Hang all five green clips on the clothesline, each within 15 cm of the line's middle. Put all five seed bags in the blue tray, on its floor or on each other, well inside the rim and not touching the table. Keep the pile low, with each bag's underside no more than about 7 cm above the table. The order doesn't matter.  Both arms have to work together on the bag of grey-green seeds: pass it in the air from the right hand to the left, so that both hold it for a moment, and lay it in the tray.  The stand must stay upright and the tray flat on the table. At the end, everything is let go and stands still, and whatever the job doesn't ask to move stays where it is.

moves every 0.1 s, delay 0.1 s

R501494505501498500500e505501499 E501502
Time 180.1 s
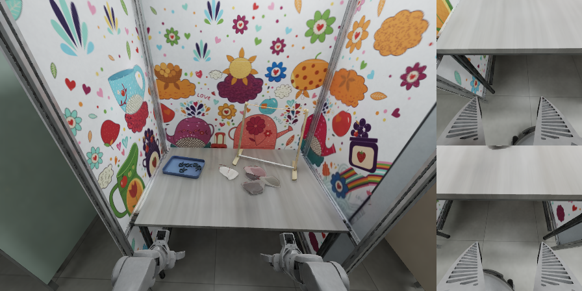C533 R562714347501586551600501497119e551610227 L443713349496586551600505500119e435610230 E500533

R501478517504491498500e518502499
R495457529508483497500e535503498
R491443531509475495500e550501498
R481439520508470493500e560498500
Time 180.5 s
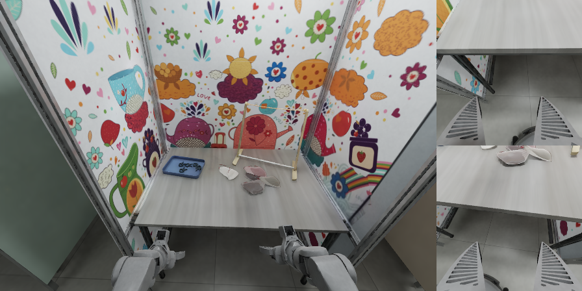C534 R560703354493582556599498515119e560610227 L443713349496586551600505500119e435610230 E500533

R474443504506468492500e564492501
R469454485503467493500e562487502
R471467472499470493500e556484504
R480480468498477493500e544484505
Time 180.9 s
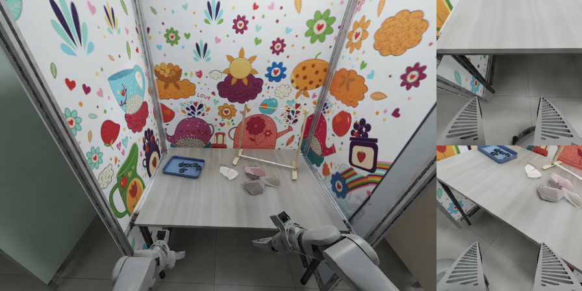C534 R546682353474580554582489556119e583608227 L443713349496586551600505500119e435610230 E500533

R490488478499486495500e527489503
R496496489499494498500e511495501
R499500496
hold
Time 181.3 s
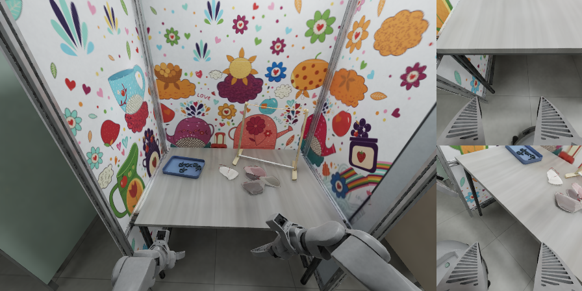C533 R542678346469582548571486569119e593604228 L443713349496586551600505500119e435610229 E500533

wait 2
L494496500e495499497
L479486503503501498500e481495492
L461470507507504497500e463489484
L453453509509508497500e449481478
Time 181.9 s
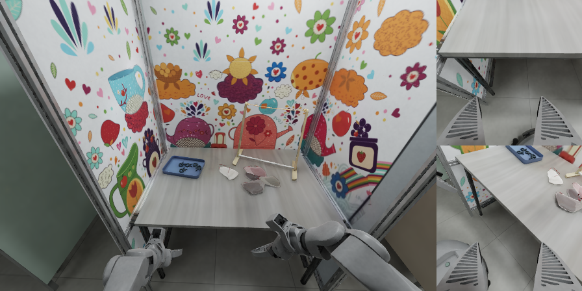C534 R542678346469582548570486570119e593604228 L436707351499583555600501499119e427607227 E500533

L458435511510512497500e441472478
L474421511511517498500e439465481
L495417507510521499500e443460484
L514424500508522499500e452460489
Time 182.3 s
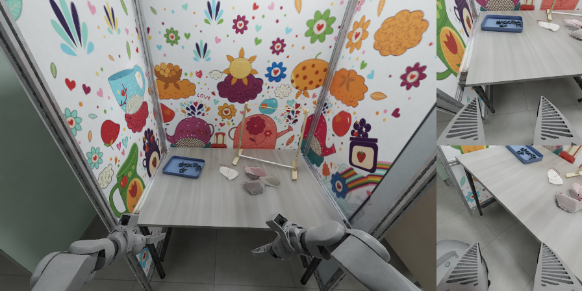C534 R542678346469582548570486570119e593604228 L425681357514575565598498481119e409598221 E500533

L522440495506519499500e464465493
L519465492503513500500e478477496
L510488494500506501500e491490499
L505498496
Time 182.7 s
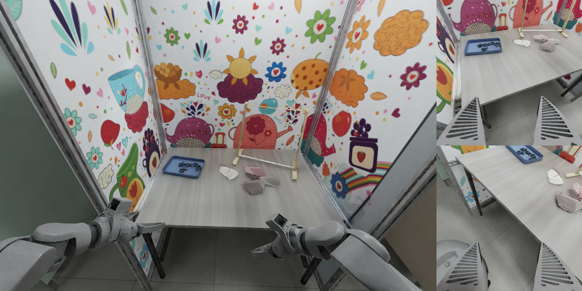C534 R542678346469582548570486570119e593604228 L431660356529570566592499461119e395587219 E500533

L503500497
L503499498
L503500498
L503500498
L502500498
L502500498
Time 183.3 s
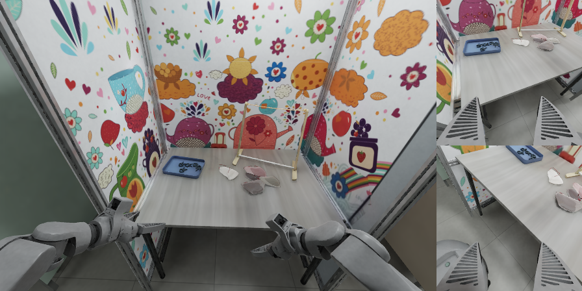C534 R542678346469582548570486570119e593604228 L432660356529570565592499460119e395586219 E500533

hold
B505500497
B510500495
B515500494
B519500494
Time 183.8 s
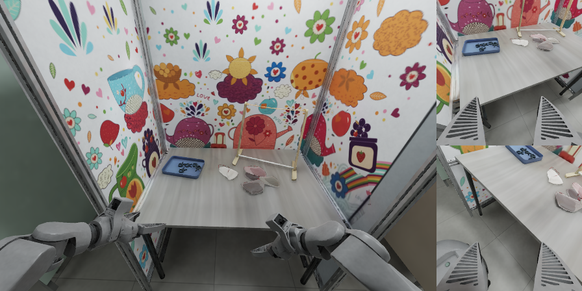C533 R542678346469582548570486570119e593604229 L432660356529570565592499460119e395586219 E500533

B521501493
B522501493
B522501493
B522501493
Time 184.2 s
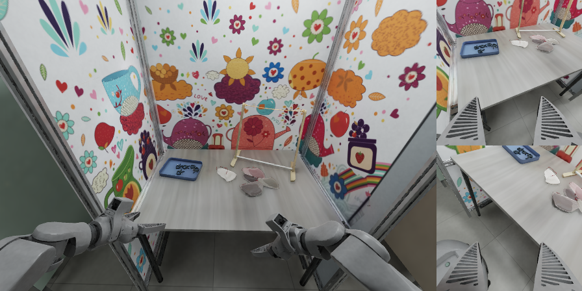C533 R544673350470582548571486569119e595599232 L434655360530570565591499459119e397581224 E500533

B522501493
B522501492
B522501492
B522502493
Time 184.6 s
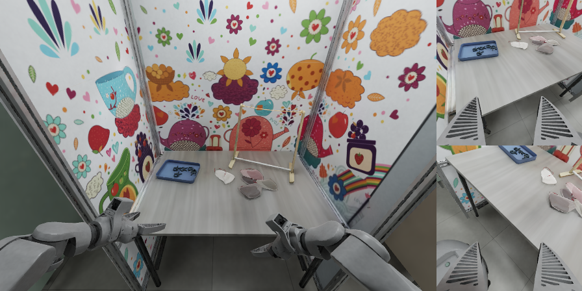C533 R541674350469582547570486570119e593600233 L431656360529570565592499460119e395582223 E500533

B522502493
B522502493
B522502493
B522502492
